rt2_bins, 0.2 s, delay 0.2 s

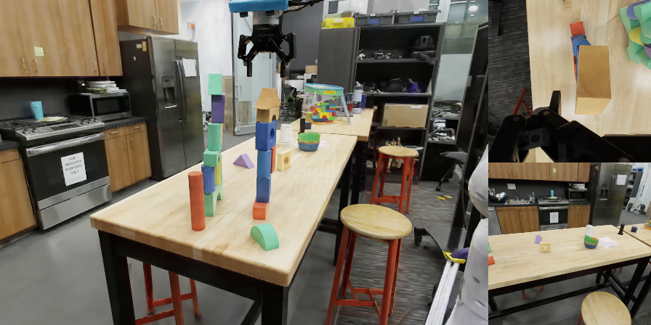R 535 -65 382, 2 1 -100, 96 26 2, 88. Camera 74 588 394, 61 -74 -29, -77 -63 0

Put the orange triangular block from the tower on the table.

0 128 128 128 128 128 128 0
